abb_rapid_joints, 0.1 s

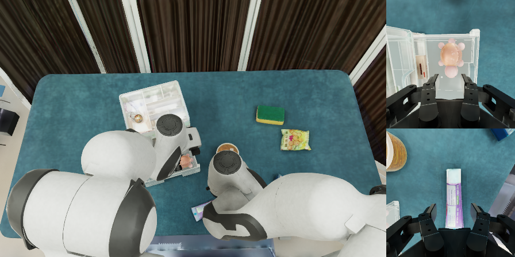R joints 24 -6 21 -164 6 158 59, 259 -5 90, 0 0 -100, -91 -42 0, 56. L joints 2 0 -15 -158 14 164 2, 398 155 91, 11 4 -99, -95 -29 -11, 37. Camera -15 56 1129, 46 3 -89, 2 -100 -2
T_ROB_R: MoveAbsJ [23.8,-6.1,21.1,-163.9,6.1,158.2,59.4], vmax, fine, tool0;
T_ROB_R: g_MoveTo 56.2;
T_ROB_L: MoveAbsJ [2.2,0.2,-15.2,-158.4,13.6,163.6,2.1], vmax, fine, tool0;
T_ROB_L: g_MoveTo 36.5;

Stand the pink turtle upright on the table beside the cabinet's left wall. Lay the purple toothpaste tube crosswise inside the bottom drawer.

T_ROB_R: MoveAbsJ [23.7,-6.0,21.1,-164.1,6.0,158.3,59.5], vmax, fine, tool0;
T_ROB_L: MoveAbsJ [2.9,3.6,-14.6,-158.0,17.2,166.1,-0.7], vmax, fine, tool0;
T_ROB_L: g_MoveTo 36.8;
